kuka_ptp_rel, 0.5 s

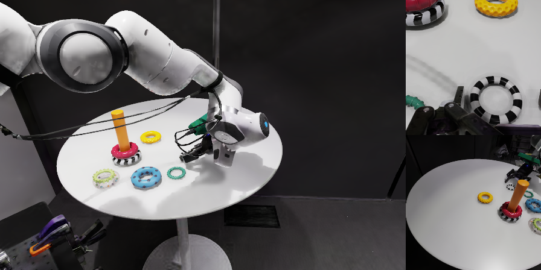R joints -4 56 -7 -79 57 100 42, 649 89 12, -16 80 -58, 98 19 -1, 88. Camera 170 -488 518, 60 62 -50, 71 -70 -1

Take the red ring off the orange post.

PTP_REL {A1 0.38, A2 -2.72, A3 -0.71, A4 -2.48, A5 0.27, A6 -0.26, A7 1.64}
